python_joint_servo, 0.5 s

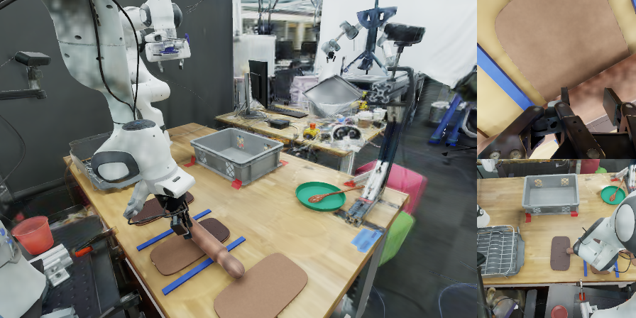R joints -5 26 18 -157 44 198 -6, 390 11 66, 19 -4 -98, 46 89 5, 41. Camera 219 -526 546, 51 75 -43, 81 -58 -5
arm.servo_j([-0.089, 0.450, 0.312, -2.746, 0.760, 3.448, -0.110])
arm.gripper.move(0.041)

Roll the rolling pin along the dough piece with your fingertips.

arm.servo_j([-0.087, 0.557, 0.302, -2.634, 0.739, 3.465, -0.109])
arm.gripper.move(0.042)
